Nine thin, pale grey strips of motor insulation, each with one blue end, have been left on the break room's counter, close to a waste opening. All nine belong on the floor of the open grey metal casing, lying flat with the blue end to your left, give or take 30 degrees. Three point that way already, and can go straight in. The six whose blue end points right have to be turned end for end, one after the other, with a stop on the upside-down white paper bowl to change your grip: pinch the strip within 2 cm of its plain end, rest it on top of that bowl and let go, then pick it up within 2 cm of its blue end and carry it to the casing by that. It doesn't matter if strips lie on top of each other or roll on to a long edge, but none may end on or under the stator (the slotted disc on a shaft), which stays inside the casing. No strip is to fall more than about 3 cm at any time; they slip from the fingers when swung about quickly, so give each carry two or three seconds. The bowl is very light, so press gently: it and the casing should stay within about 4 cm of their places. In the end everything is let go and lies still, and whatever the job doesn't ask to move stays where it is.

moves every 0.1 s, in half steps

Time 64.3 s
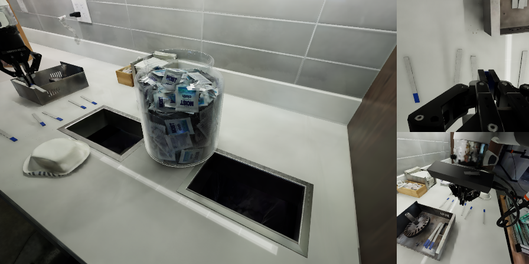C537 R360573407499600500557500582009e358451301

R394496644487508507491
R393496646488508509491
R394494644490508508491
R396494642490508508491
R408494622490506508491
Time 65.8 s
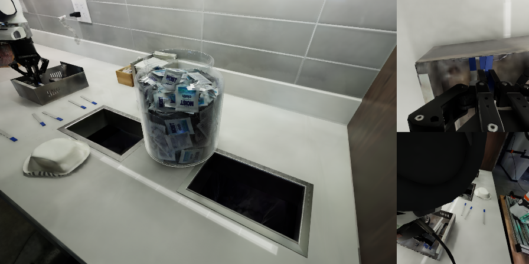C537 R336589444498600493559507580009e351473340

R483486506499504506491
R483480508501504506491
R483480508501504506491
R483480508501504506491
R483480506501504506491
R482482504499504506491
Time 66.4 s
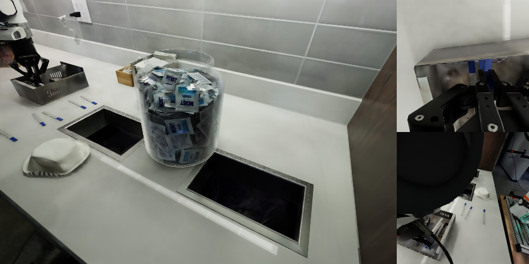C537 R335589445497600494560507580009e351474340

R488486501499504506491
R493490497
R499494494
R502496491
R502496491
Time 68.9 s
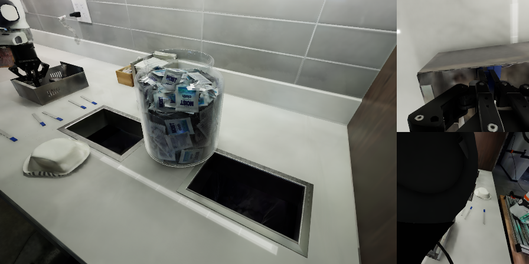C537 R334593443495599491561510579009e352475341

R500514516506500501491
R499514513504500499514
R500512508502498500509
R501508504502498500509
R501500504
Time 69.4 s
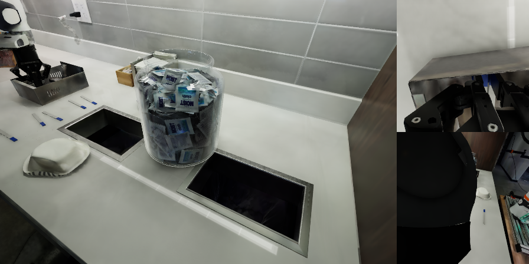C537 R334596444494600493561509579018e352476342

R500474502
R500450500
R502398500
R501352496
R502330489
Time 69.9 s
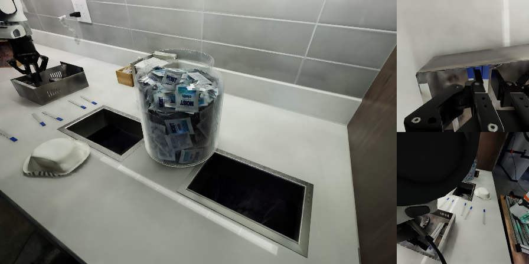C537 R334585447494600496561507579018e352473339

R503328485
R516370478496482499500
R529416475495466497500
R566460467495428497500
R602484461497398495500
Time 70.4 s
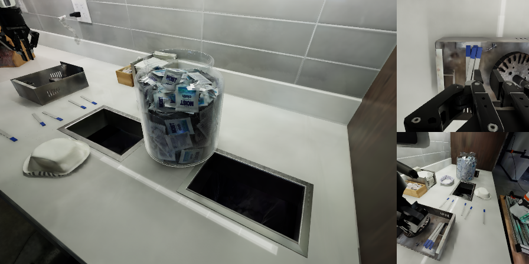C537 R338565446495600496542506590018e354467333

R635492454499378494510
R613492453499404494510
R614488450503400495508
R581486458503422495500
R591486456505410495500
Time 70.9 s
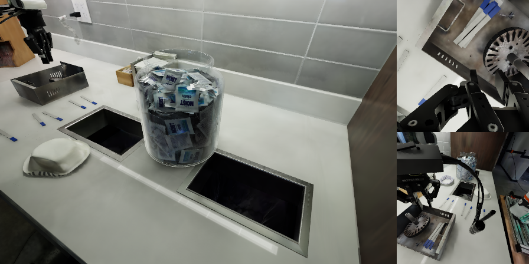C537 R358566442498600496482504598028e360464329

R575488461505426495500
R593488457505412497500
R577490461503426495500
R582490462503408497500
R560490466503424495500
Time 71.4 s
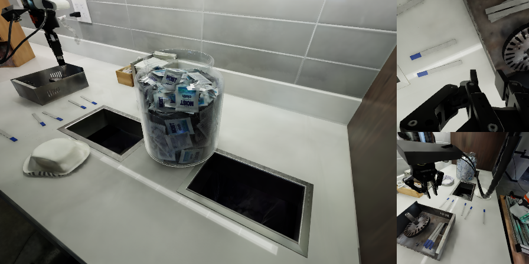C537 R373565438498600498437500578028e364462325

R565490467503410497500
R549490471503426495500
R541488473501404496500
R532488477501386496500
R520488479501404496500
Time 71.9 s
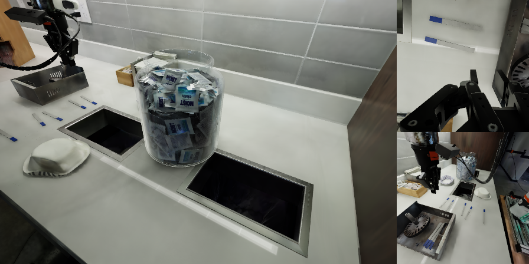C537 R381565435498600499405498531028e367461323

R515496482501394496500
R511504483501378496500
R509532484501358496500
R509558486503350493500
R510584490501366494500
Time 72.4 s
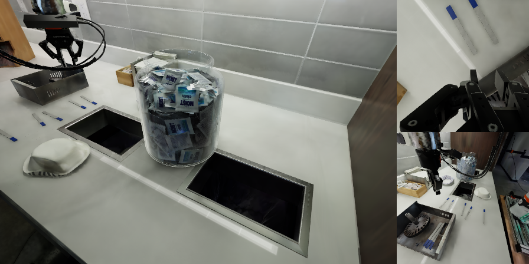C537 R382570434498600500412498453028e369461323

R509602494501384494500
R507590496501420496500
R508570500501448496500
R508538500501470496500
R508514500501482496500
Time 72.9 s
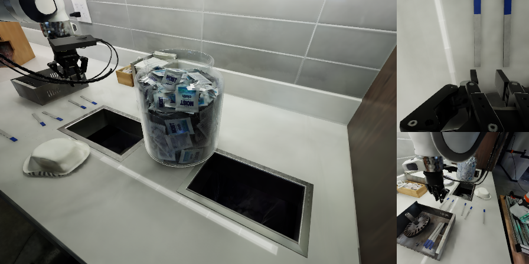C537 R382585433498600500438498422028e372465328

R508500500501488496500
R508494500501492496500
R508494500501494494500
R508494498501494494500
R508496498
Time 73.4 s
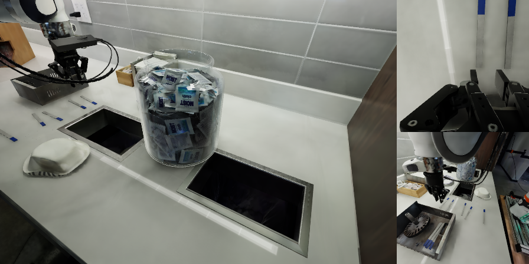C537 R383585433499600500441500419028e372465328

R506496499
R503496497
R502496498
R500496498
R500496498
R500498498
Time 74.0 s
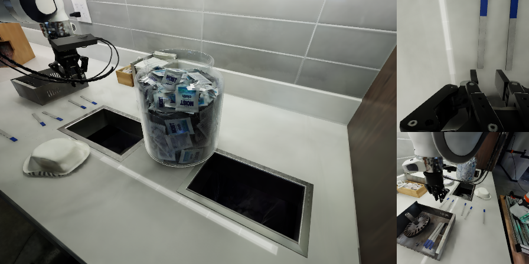C537 R383584434500600500442500419028e372465328

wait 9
R500504500
R500508500
R500528500
R500548500
R501562504
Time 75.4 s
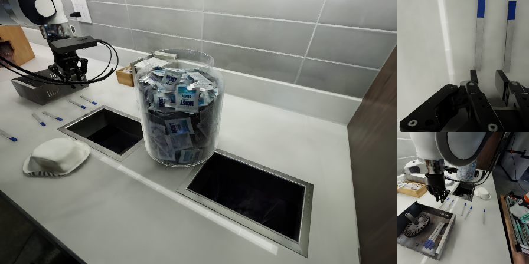C537 R383587432501600500442500418028e372465328

R502574508
R505566511
R505554513
R505538513
R503528514
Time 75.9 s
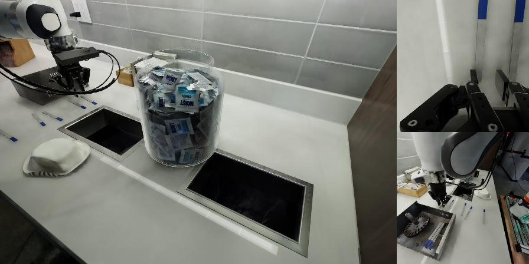C537 R383595431500600500443500418028e374467331

R503522514
R503522514
R503520514
R503520514
R503518514
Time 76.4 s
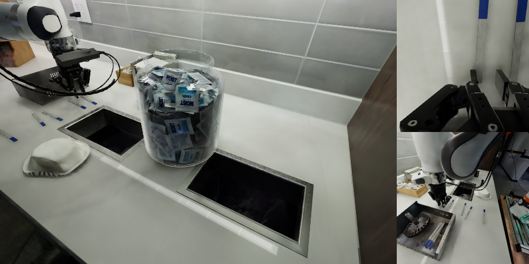C537 R383596432500600500443500418028e374468331

R503518514
R503516514
R505516513
R503514512
R503510512
R500504510
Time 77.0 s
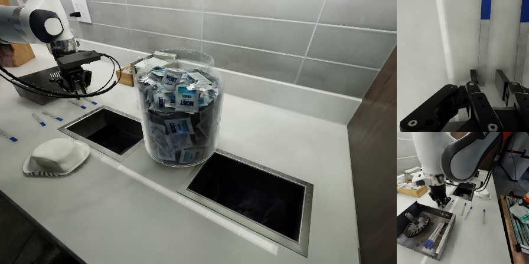C537 R383598432501600500441500419028e374469332

R500502508
R501502504
hold
hold
hold
hold
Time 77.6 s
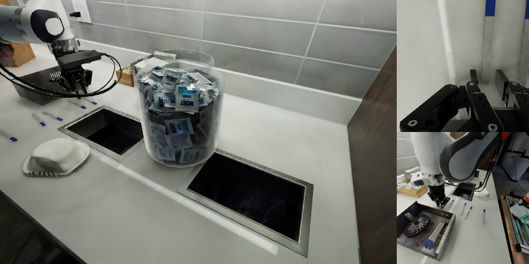C537 R383598433501600501441501419028e374469333

R500502498498500500472
R500502498498500500472
R500502498498500500474
R499496494498500500484
R501494494498500500491
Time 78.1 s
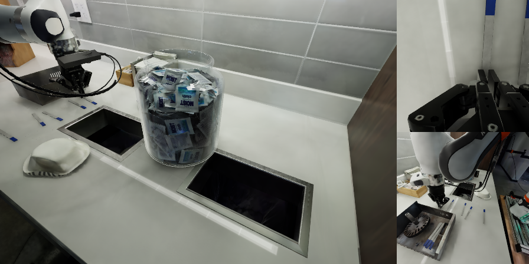C537 R383598434501600501441501419009e374469333

R501492494498500500491
R501476494498500500491
R501460494
R501428494498508500491
R498400490498514502491
R495382487498536502491
R490376484498556502491
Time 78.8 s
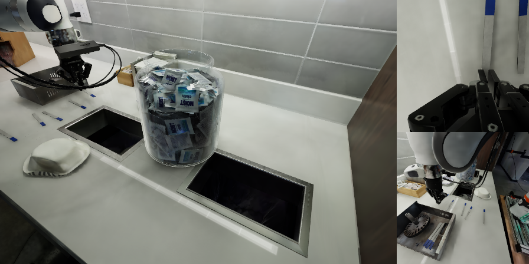C537 R385588435502600501433502426009e373467330

R487398480499582504491
R485424479499600504491
R487452478499614504491
R487472478497622505491
R487480478497626507491
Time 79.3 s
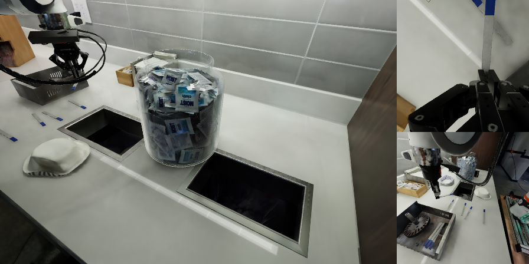C537 R384579435502600501401503483009e369464327

R487480480499628506491
R487478480499628506491
R487478478499628506491
R490476455499628506491
R493476432499628506491
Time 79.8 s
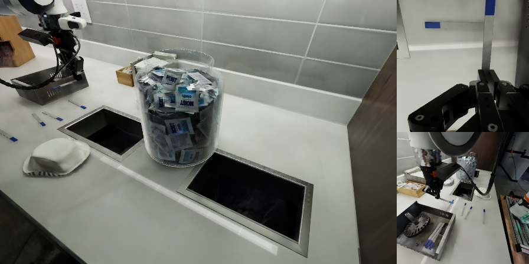C537 R385580435502600500421502561009e367463326

R499476384499628506491
R502476342501630504491
R506476304503630503491
R505476282505630503491
R504476268507626505491
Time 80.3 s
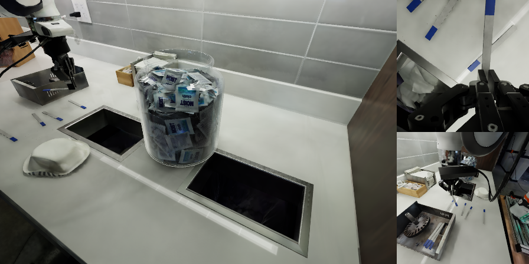C537 R390579411502600496491504600009e364455311

R501478262509624504491
R501480262509610504491
R501484262509596504491
R510486277509568502491
R519488289509546502491
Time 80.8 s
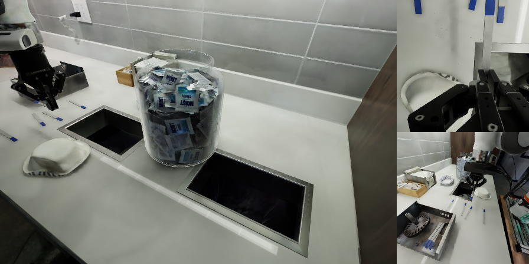C537 R395577373500600496550503586009e359449282

R538492318508526500491
R555494341508512500491
R562508370506504501491
R566522391
R552542419
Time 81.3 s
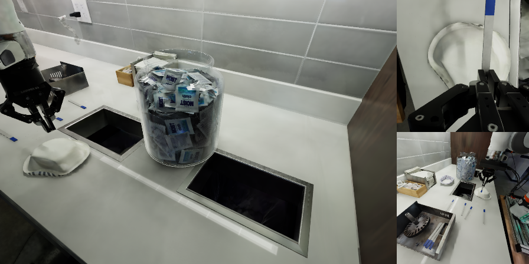C537 R409578349500600499559501581009e353450265

R539556442
R517554464
R503550477
R497538484
R495528487
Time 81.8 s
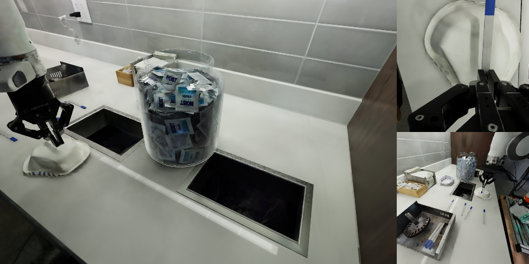C537 R413584345500600499559501581009e355450268

R495520487
R495514485
R493510485
R493508485
R493508485
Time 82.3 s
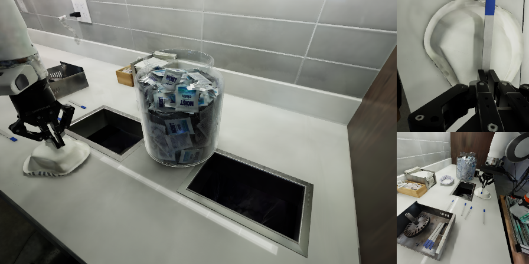C537 R413586344500600499558501581009e356449269

R493508487
R494504491
R495500497
R496496501
R497494503
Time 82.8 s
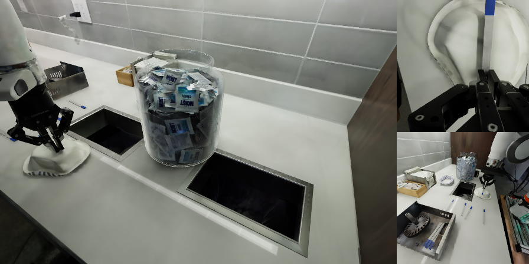C537 R413587343499600499557501582009e355450269

R497494503
R496496501
R496498501
hold
hold
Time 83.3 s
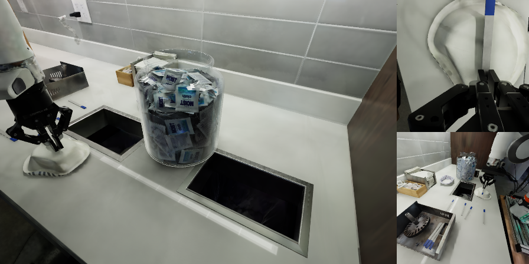C537 R412586343500600500557500582009e354450268

hold
hold
R500508500
R500516500
R500516500
R502514502
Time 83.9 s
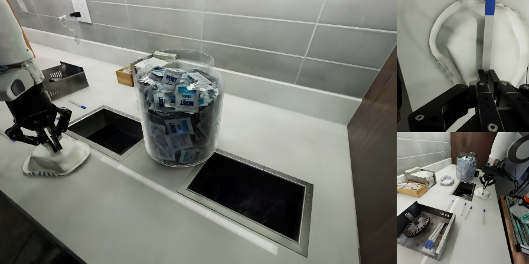C537 R412587343499600500557500582009e354450269

R505512503500500500532
R505512503500500498532
R505510503500500500531
R502508502500500500522
R499496504500500500514
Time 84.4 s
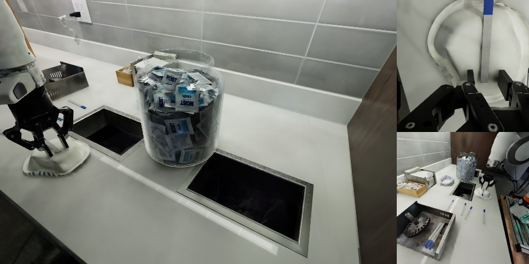C537 R412589343500600500557500582038e355449270

R495482507500500500505
R478468519
R458454532
R433452548
R412456556
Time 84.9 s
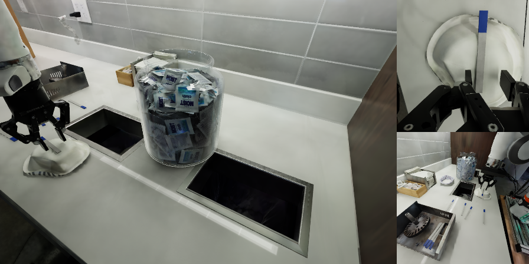C537 R407586348500600501556499583041e354450269

R412464554
R418472547
R441478531
R461480517
R477482507496504501500
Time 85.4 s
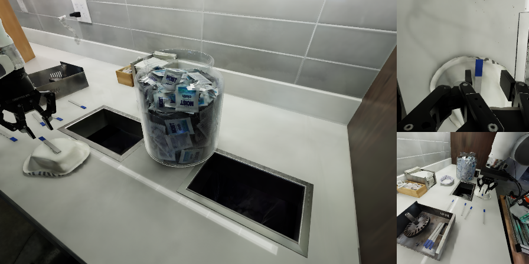C537 R396584356501600502556498583041e352450268

R486482501496504501500
R490482500496504501500
R490482500497504503500
R490482500497504503500
R490482500
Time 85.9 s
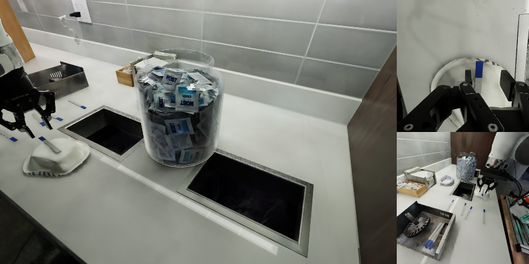C537 R395584356500600501556499583041e352450268

R492484500
R493488497
R497492497
R499498496
hold
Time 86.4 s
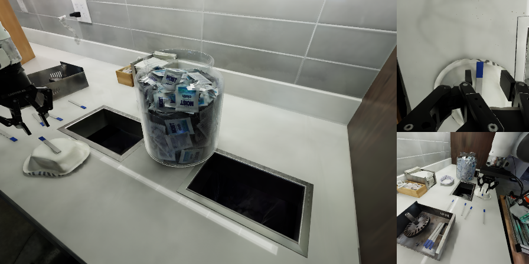C537 R394582356500600500557500582041e352450267

hold
R500504498
R500504498
hold
hold
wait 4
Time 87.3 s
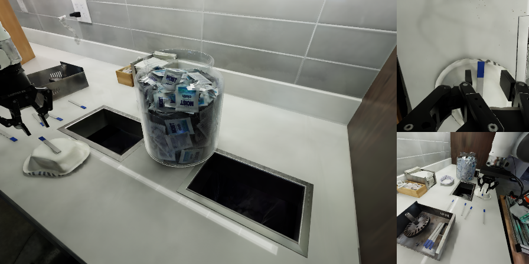C537 R394582356499600500558500582041e352450267

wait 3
R500504500
R498508500
R496524499
R496536501
R498542502
R501542506
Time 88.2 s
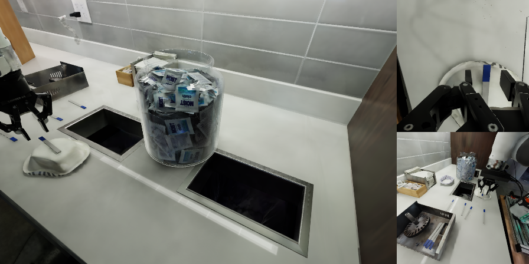C537 R393586354499600500557501582041e353450268

R502534508
R504526509
R504516509
R504510509
R504506509
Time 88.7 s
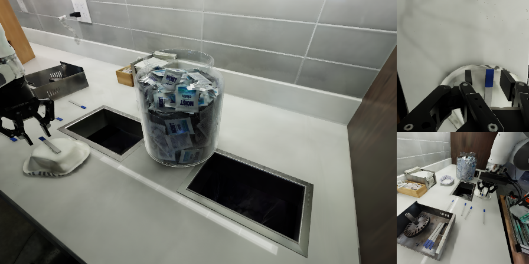C537 R393589354499600499557502582041e354449272

R504504509
R504504509
R501504506
R501504504500500498460
R500504502500500498460
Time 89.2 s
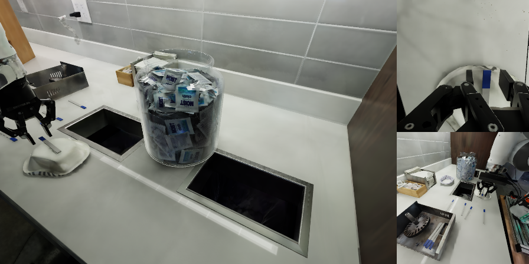C537 R393590355499600500557500582034e355449273

R500502502500500498462
R500500502500500498472
R500498500500500500481
R502494500500502500490
R502476500500502500491
